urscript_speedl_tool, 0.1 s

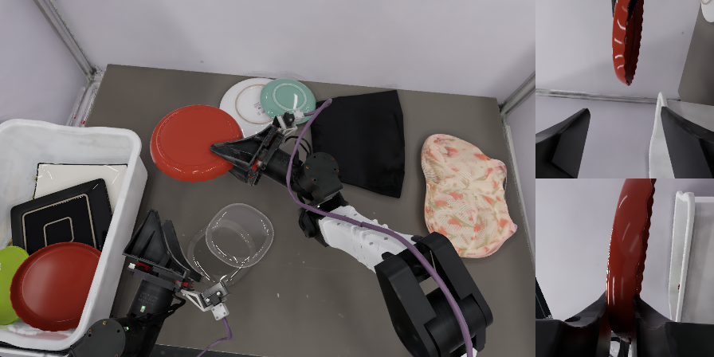R -86 541 303, -87 -18 47, -23 97 -5, 16. L -172 554 169, 32 -10 94, 3 100 10, 75. Camera 770, 0 91 41, 100 -1 0

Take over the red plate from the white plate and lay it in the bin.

speedl(in_tool([0.000, 0.000, 0.000, 0.00, 0.00, 0.00]), a=5) # right
rq_move(255) # right
speedl(in_tool([0.000, 0.013, 0.089, -0.05, -0.02, -0.01]), a=5) # left
rq_move(39) # left
